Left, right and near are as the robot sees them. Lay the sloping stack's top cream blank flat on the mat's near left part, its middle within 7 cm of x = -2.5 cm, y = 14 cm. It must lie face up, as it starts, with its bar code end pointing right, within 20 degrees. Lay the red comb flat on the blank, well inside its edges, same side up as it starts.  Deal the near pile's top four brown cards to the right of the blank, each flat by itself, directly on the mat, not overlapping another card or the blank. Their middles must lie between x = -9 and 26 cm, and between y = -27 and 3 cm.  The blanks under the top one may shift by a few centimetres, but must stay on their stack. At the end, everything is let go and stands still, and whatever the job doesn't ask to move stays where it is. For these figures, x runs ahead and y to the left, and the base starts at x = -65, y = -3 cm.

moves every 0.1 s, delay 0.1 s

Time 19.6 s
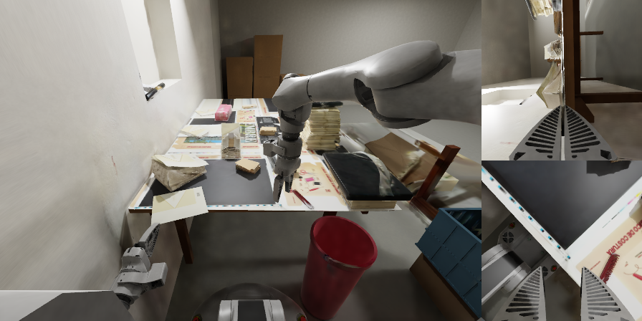C531 R540629394499600500569501573069e568525327 L422644374501500600500600500001e413589223 E500530

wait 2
L500501501
L499501502
L499501503
L499501503
L499501502
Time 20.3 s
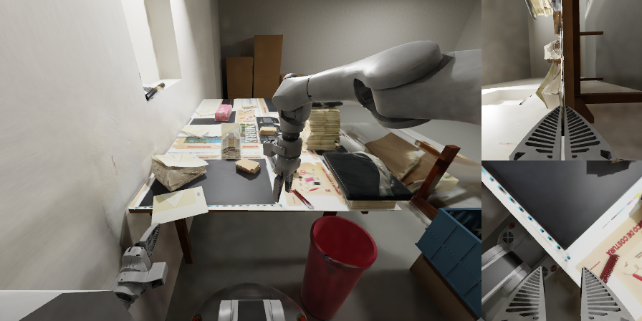C531 R540629394499600500569501573069e568525327 L422644375501500600500600500001e413589224 E500530

hold
L500500501
L500500501
L499500502
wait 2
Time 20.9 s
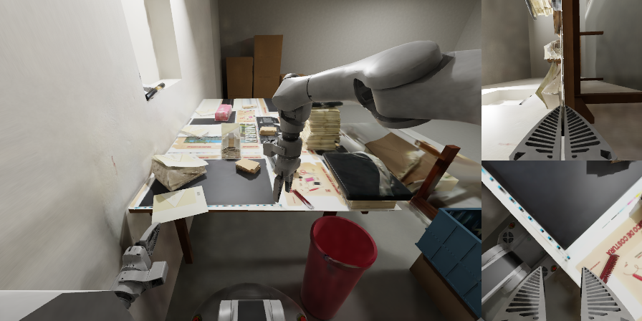C531 R540629394499600500569500573069e568525327 L422644376501500600500600500001e413589224 E500530

hold
L499501501
L499501502
hold
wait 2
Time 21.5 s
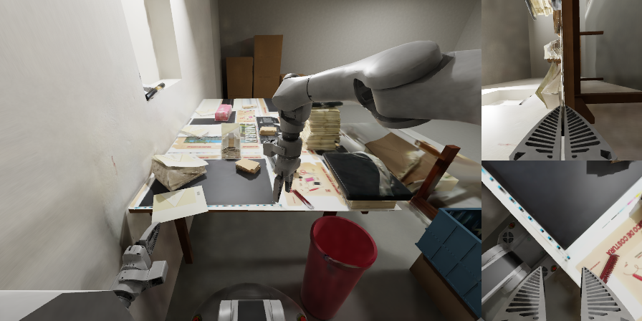C531 R541629394499600500569500573069e568525327 L422644376501500600500600500001e413589225 E500530

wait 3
L500500500500501500540
L500500500500501500540
L499499501501500500540
L499499501501500500518
L500499500500500500508
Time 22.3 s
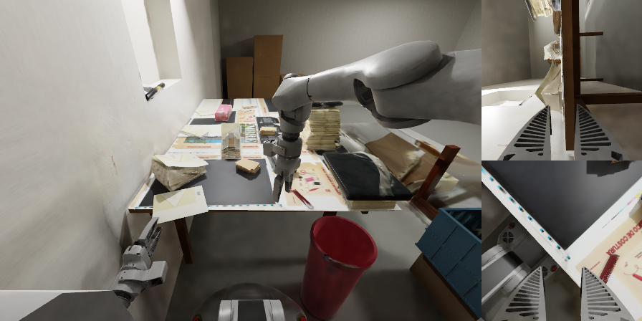C531 R541629394499600500568500573069e568525327 L422644376502500600499600500048e413589225 E500530

hold
hold
hold
hold
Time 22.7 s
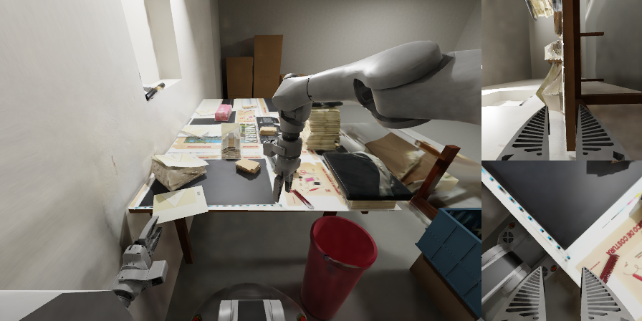C531 R541629394499600500568500573069e568525327 L422644376502500600500600500052e413589225 E500530

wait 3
L502507494499500499500e502500496
L510522477495500498500e508499484
L522542452489499496500e515497467
L531557428485499495500e521492452
L534565406481498494500e527484441
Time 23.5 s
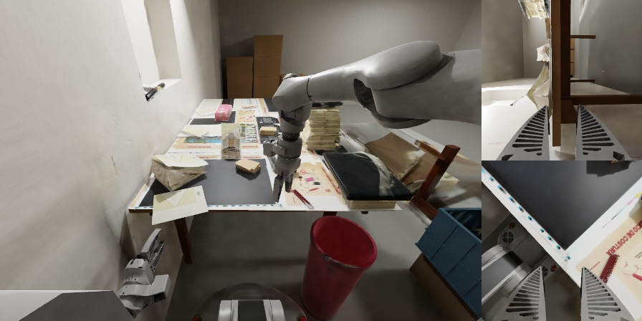C531 R541629394499600500568500573069e568525327 L427655364502509600503600491052e417588216 E500530

L535565390478497494500e531475434
L533557380477495494500e534465433
L528546378477494495500e535457436
L521535381478494496500e535451443
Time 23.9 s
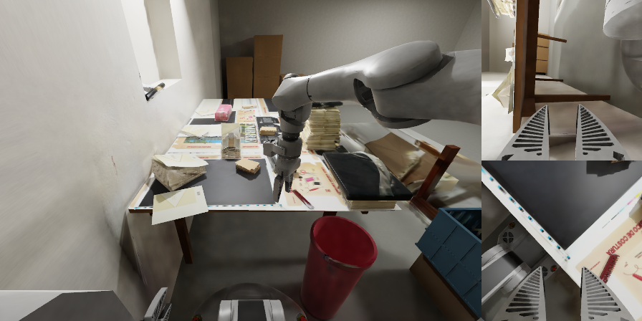C531 R541629394499600500568500573069e568525327 L441678322499537593512592463052e429578193 E500530

L515524389479493498500e533449452
L511514405482494499500e528453463
L506507427486495499500e522461474
L502503454492497500500e514475485
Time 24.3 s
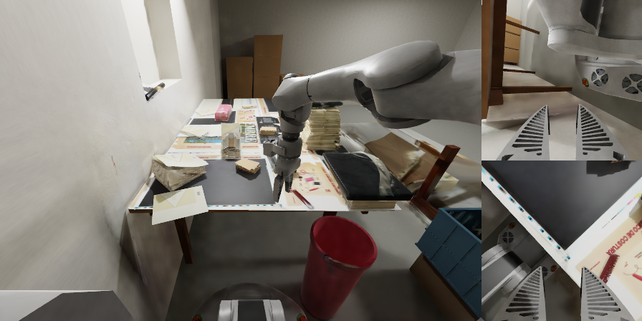C531 R541629394499600500568500573069e568525327 L446687282494560579519579441052e440561175 E500530

L501500482497499500500e506490494
L501499496
hold
hold
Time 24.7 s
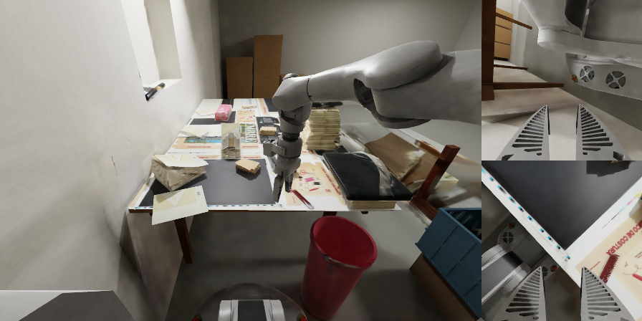C531 R541629394499600500568500573069e568525327 L447688274492565576520576438052e443555172 E500530

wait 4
B506501500
B510503500
B515506500
B518508500
B519509500
B520510500
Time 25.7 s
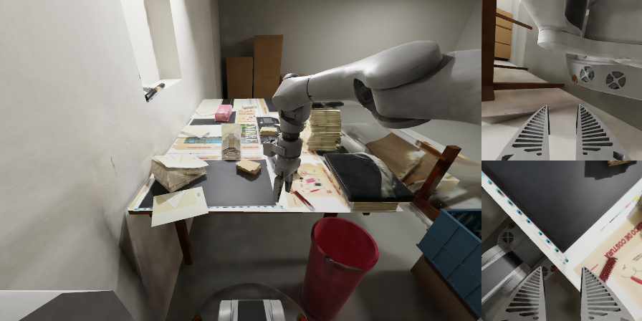C530 R538626396499600500568500573069e566522329 L445685275492565576520576438052e442552173 E500530

B520510500
B520511500
B520511500
B520511500
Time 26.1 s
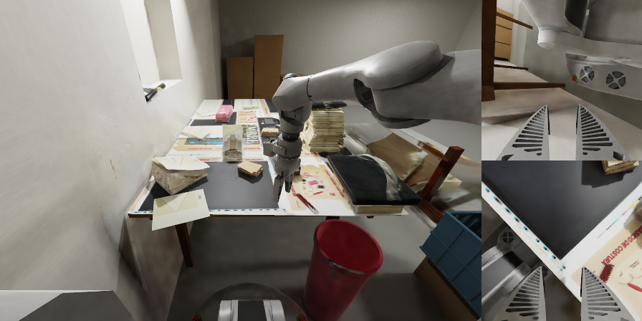C531 R537627401499600500568500573069e565523333 L444686280492565576520576438052e440554178 E500530

B520511500
B520511500
B520511500
B520511500
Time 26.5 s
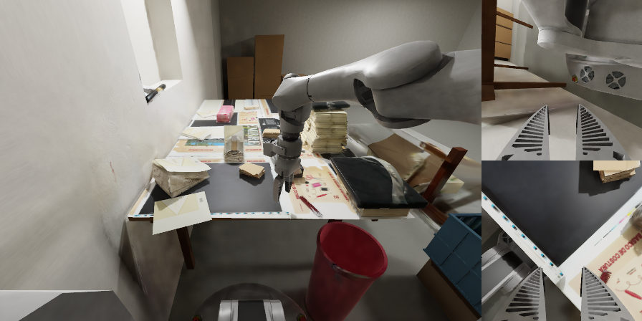C531 R540627395499600500568500573069e568523328 L447686274492565576521576438052e444553172 E500530

B520511500
B520510500
B520510500
B520510500
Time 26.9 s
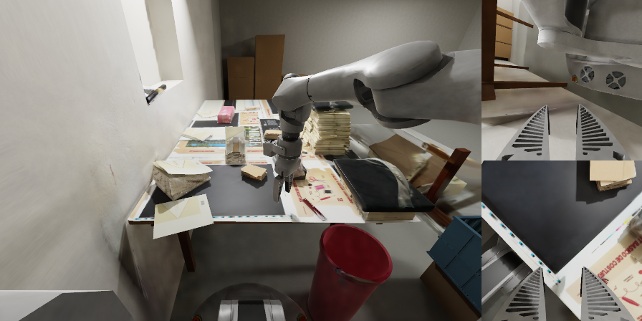C531 R538627396499600500568500573069e566522329 L444685276492565576520576438052e440553174 E500530

B520511500
B520511500
B520511500
B520511500
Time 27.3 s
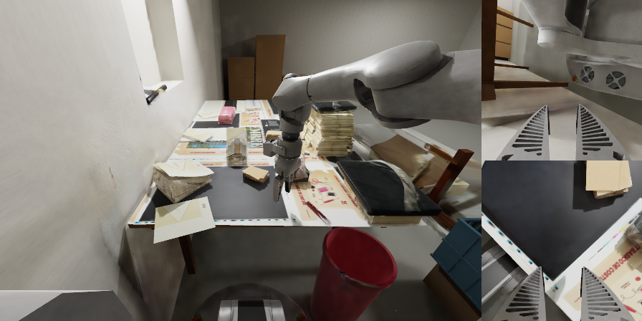C530 R540626398499600500568500573069e568522331 L446685278492565576520576438052e443552176 E500530

B520511500
B520511500
B520511500
B519511500
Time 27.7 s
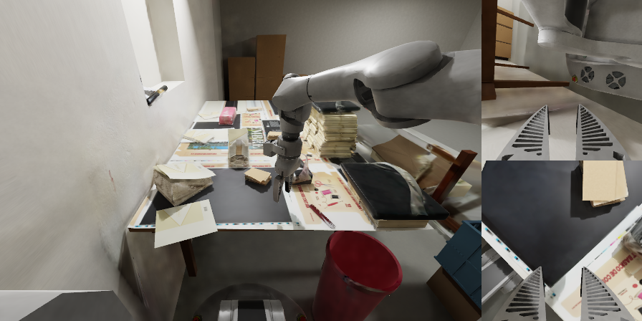C531 R543629399499600500568500573069e571525331 L449688278492565576520576438052e445556176 E500530

B519510500
B519510500
B520510500
B520511500
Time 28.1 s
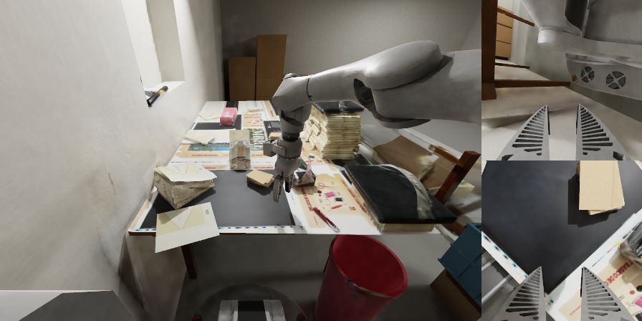C531 R539630396499600500568500573069e567525329 L446688275492565576521576438052e443556173 E500530

B520511500
B520511500
B520511500
B520511500
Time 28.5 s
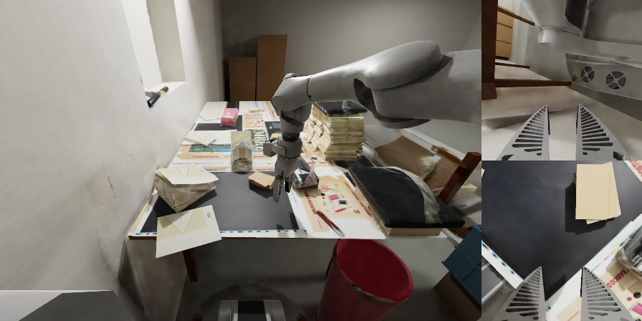C531 R538627391499600500569500573069e565523323 L444686270493565576520576438052e440554168 E500530

B520511500
B520511500
B520510500
B520510500
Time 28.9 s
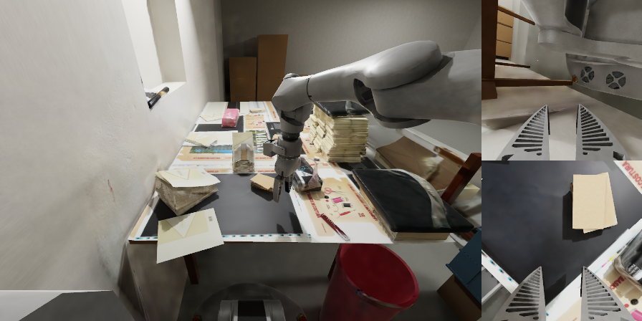C531 R536630396499600500569500573069e564526329 L442689276493565576520576438052e438556175 E500530

B520510500
B520511500
B520511500
B520511500
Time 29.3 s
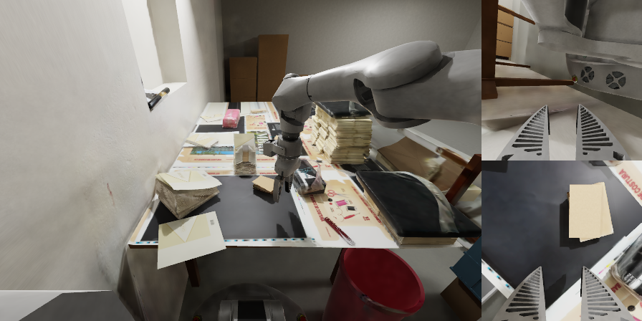C531 R538628396499600500568500573069e566524329 L444687276492565576520576438052e441554174 E500530

B520511500
B520511500
B520511500
B520511500
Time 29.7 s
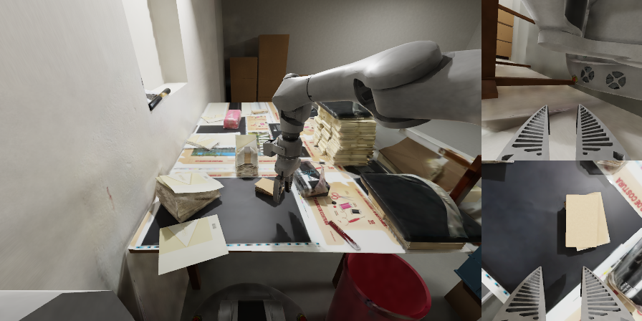C531 R538628396499600500568500573069e566524329 L444687276492565576520576438052e440555174 E500530

B520511500
B519510500
B519510500
B519510500
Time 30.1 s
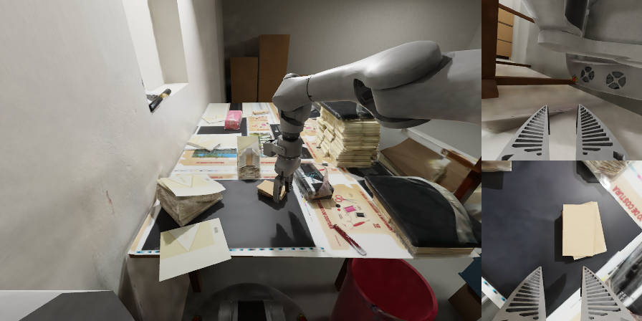C531 R539626396499600500568500573069e567522329 L446685275492565576521576438052e443552173 E500530

B520511500
B520511500
B520511500
B520511500
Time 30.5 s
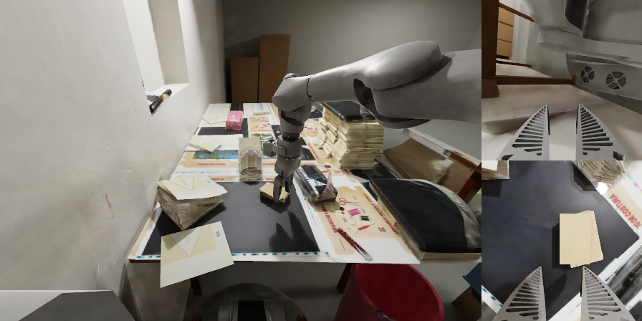C531 R538632393499600500568500573069e566528325 L444691272492565576520576438052e441559170 E500530

B520511500
B520511500
B520511500
B520510500
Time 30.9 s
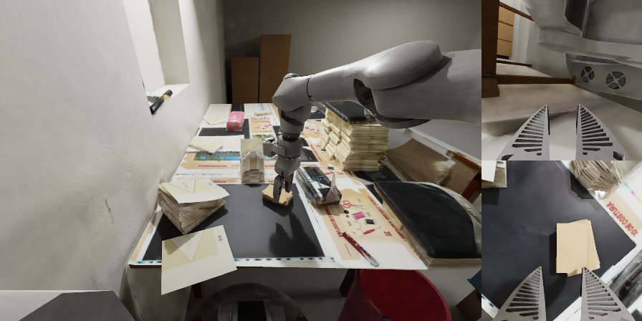C531 R539629395499600500568500574069e568525328 L447688273492565576521576438052e444556171 E500530

B520510500
B520510500
B520511500
B520511500
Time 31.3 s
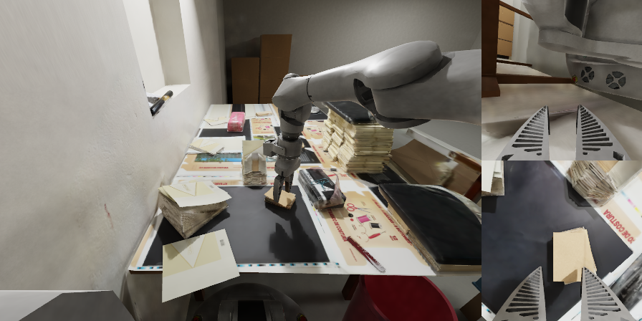C531 R542632391499600500568500573069e570527324 L449690271492565576520576438052e445558169 E500530

B515509500
B511506500
B507504500
hold
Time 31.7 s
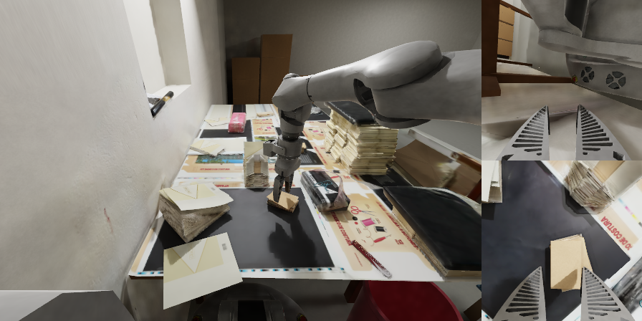C530 R538627396499600500569500573069e565523329 L444685276493565576520576438052e440553174 E500530

hold
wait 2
R501505502
R501509503
R501511502500500499500
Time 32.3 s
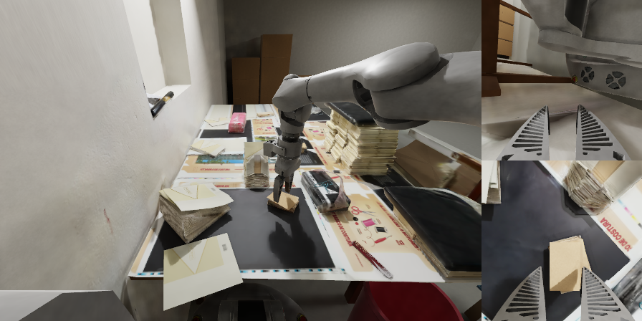C530 R538628396499600500569500573069e565523329 L444685276493564576520576438052e440553174 E500530

R500509502
R500507501
R500506501
R501506502
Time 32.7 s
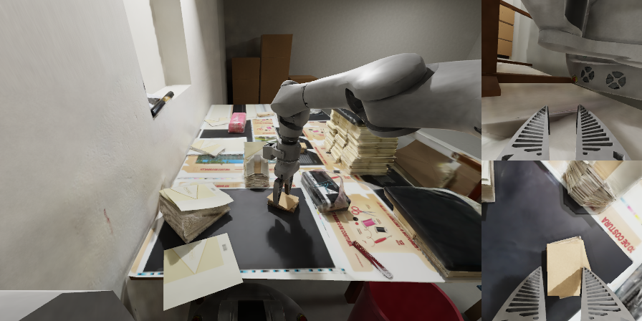C530 R538631397500600500569500572069e563526328 L444685276493564576520576438052e440553174 E500530

R501506502500501500500
R500506501
R500504501e498497500
Re499495500
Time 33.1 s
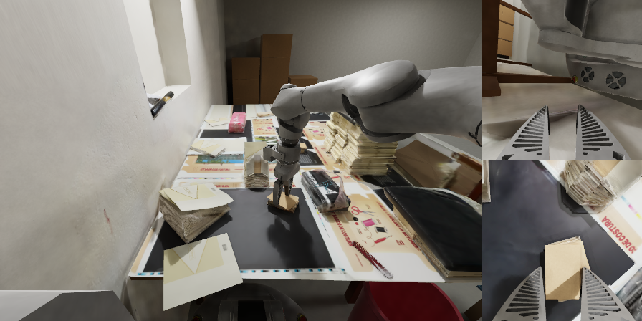C530 R538633398500600500570500572069e562528328 L444685276493564576520576438052e440553174 E500530

hold
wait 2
R500500500
R500499500
R500500500500500500495
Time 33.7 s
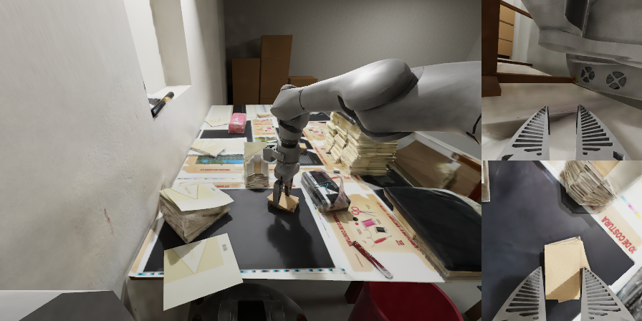C530 R539633398500600500570500572069e561527328 L444685277493564576520576438052e440553174 E500530

R500500500500500500495
R499500500500500500495
R499500499500500500495
R499500499500500500495
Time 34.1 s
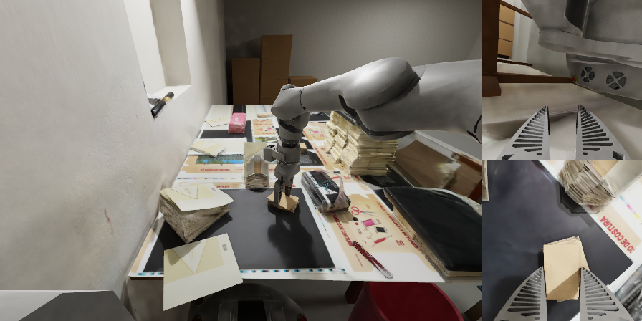C530 R539633398501600501569499572062e562526328 L444685276493564576520576438052e440553174 E500530

R498500499500500500495
R499500500500500500495
R500500500499500500495
R500501500500500500495
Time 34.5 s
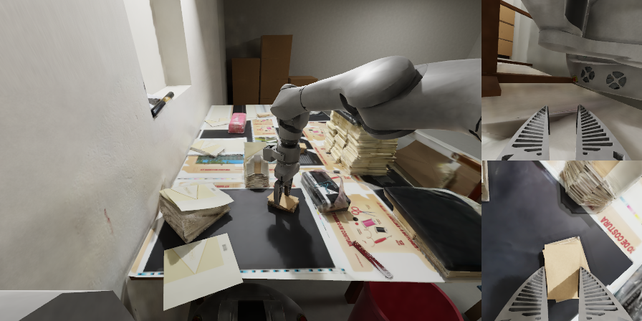C530 R538633398500600500569500572059e562526328 L444685276493564576520576438052e440553174 E500530

R502498502501500499509
R501492500
R500493501
R500497501
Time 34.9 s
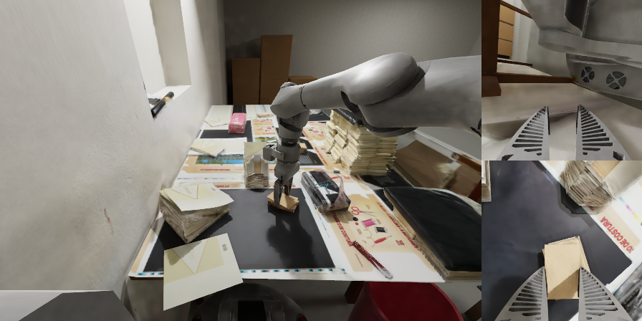C530 R539631398501600501569499572059e562525329 L444685276493564576520576438052e440553174 E500530

hold
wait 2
R504492490500498500500
R508484479500495500500
R514481472500492500500
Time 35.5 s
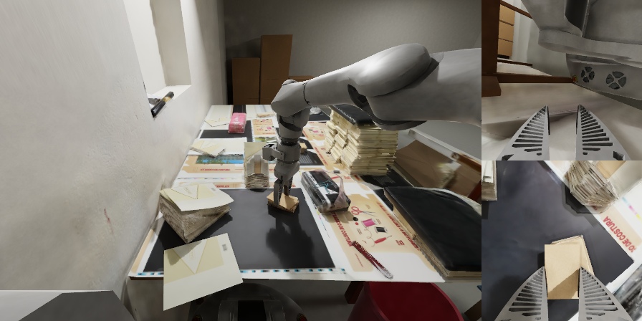C530 R538631396500600501568499573059e564522329 L444685276493564576520576438052e440553174 E500530

R515483471500490500500
R511488477500491500500
R508496477500488501500
R510503472500483501500e530478487
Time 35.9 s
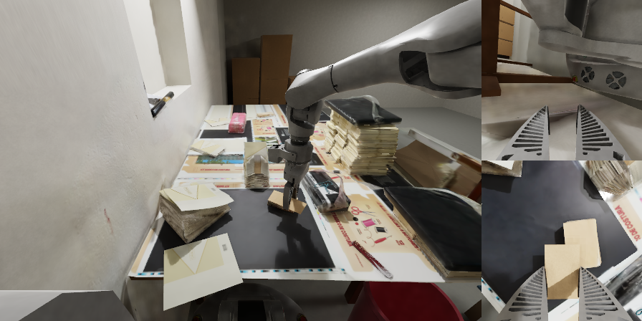C530 R543625383501600500557500582059e581509325 L444685276493564576520576438052e440553174 E500530

R508503481501489501500e520484491
R505501482501488501500
R509505475501483500500
R510508467500481501500
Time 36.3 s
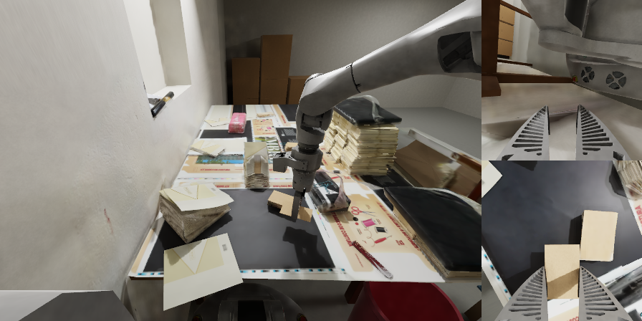C530 R547626373501600501539499592059e590503321 L444685276493564576520576438052e440553174 E500530

R509507466499481501500
R504504480499489501500
R503506481500489501500e516502491
R507511478500486501500e519503489
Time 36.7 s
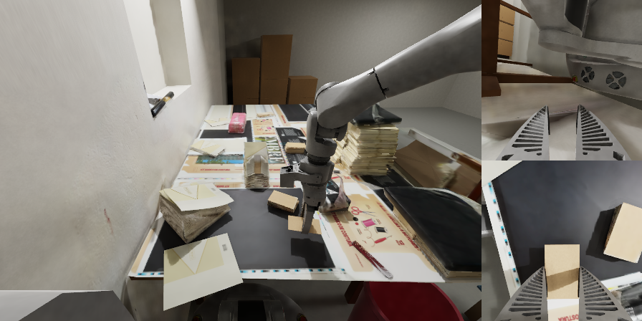C530 R551629363501600501518499598059e598500316 L444685276493564576520576438052e440553174 E500530

R505511476499489501500
R502513487500494501500
R500515494500496501500
R501516495
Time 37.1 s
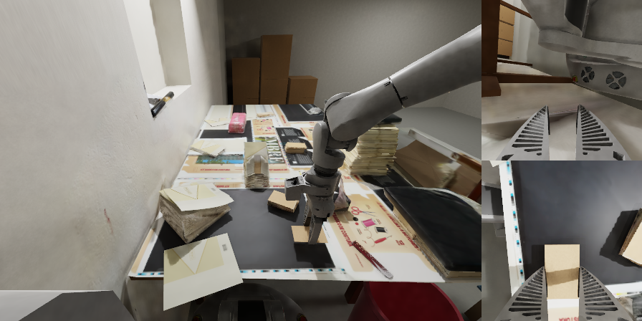C530 R553633356501600501506499600059e603501313 L444685276493564576520576438052e440553174 E500530

R501515495499498500500
R501513496
R500510497500498500500
R501509498
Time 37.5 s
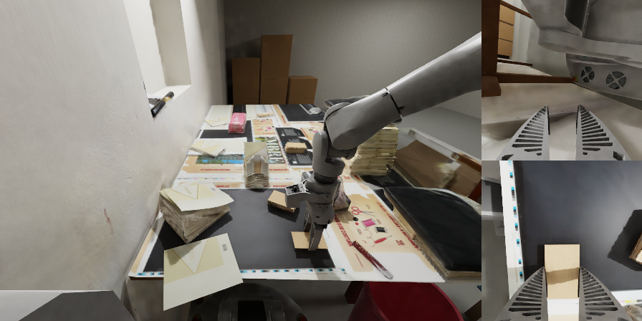C530 R553638355501600500504500600059e603503314 L444685276493564576520576438052e440553174 E500530

R500508498
R500508497
R500508498500498501500
R500507498
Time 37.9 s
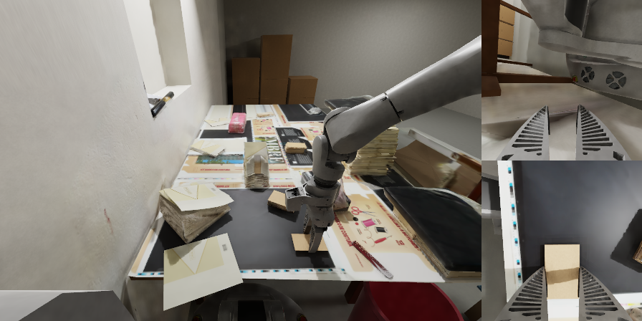C530 R554640354501600501503499600059e603504314 L444685276493564576520576438052e440553174 E500530

R500505497499499500514
R500503498499499500508
R500503499e502505500
R500502500
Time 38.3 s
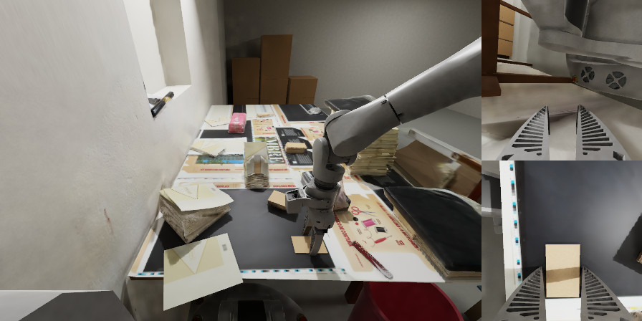C530 R554641354500600500501500600067e603505314 L444685276493564576520576438052e440553174 E500530

hold
hold
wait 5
R499490506500501500516
R497479512500502500516
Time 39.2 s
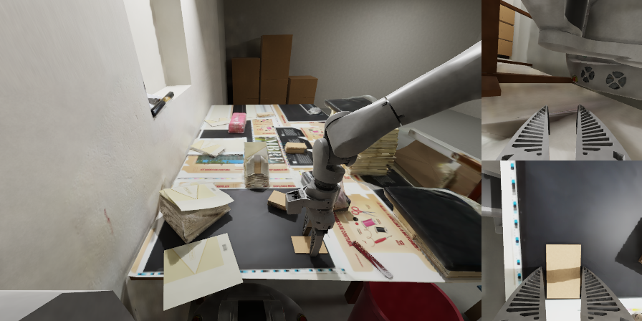C530 R554641353500600500501500600070e603506314 L444685276493564576520576438052e440553174 E500530

R493472526501504500510
R491471535501506500500
R491477537501507500500
R491483535501507500500
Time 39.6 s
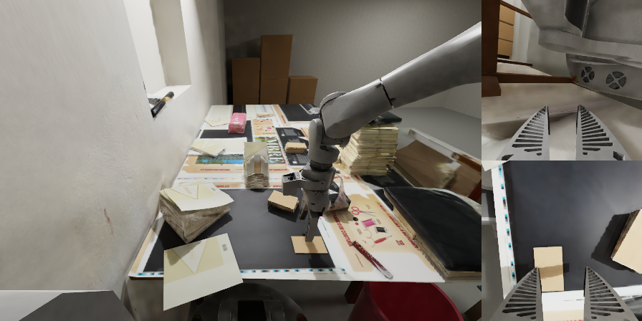C530 R551631363500600500507500600081e600503316 L444685276493564576520576438052e440553174 E500530

R492489526500506500500
R492495526500509500500e484514512
R491500531500512500500e479521515
R494504528499512499500
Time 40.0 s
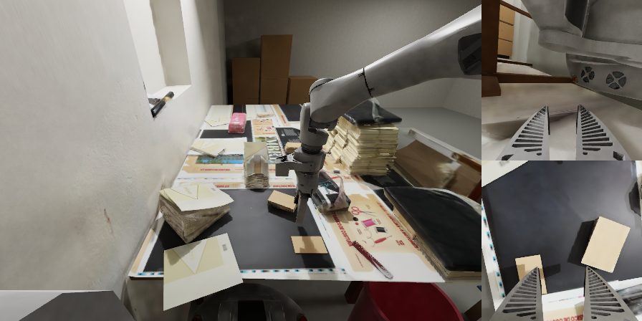C530 R548626376500600501519499598081e593505320 L444685276493564576520576438052e440553174 E500530

R492505528499512499500
R490504530499513500500
R491504527500511500500
R493504515500506500500
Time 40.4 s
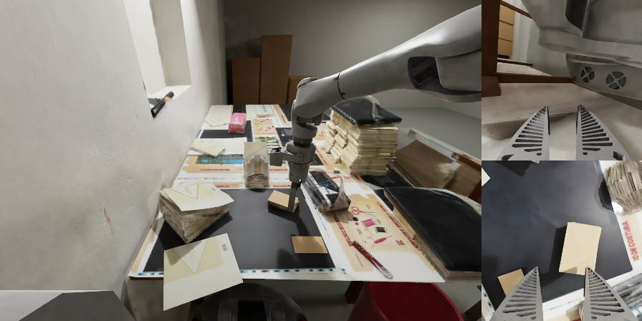C530 R545627389501600501536499593081e583512325 L444685276493564576520576438052e440553174 E500530

R493503511499505500500
R493502513499506501500
R494502514500506500500
R496502511500505500500
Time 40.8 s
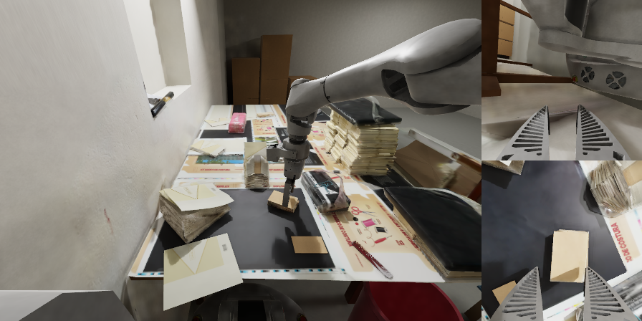C530 R543628395500600500544500590081e576517327 L444685276493564576520576438052e440553174 E500530

R495502509500503500500
R496502507500502500500
R496501506500502500500
R498501505500502500500
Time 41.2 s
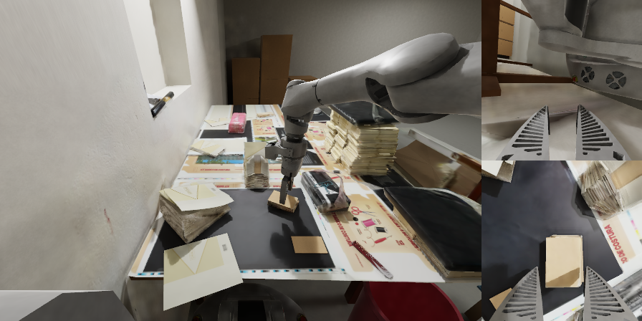C530 R542628398500600500548500588081e571520328 L444685276493564576520576438052e440553174 E500530

R498501505500502500500
R499502505500502500500
R499502505
R500502502
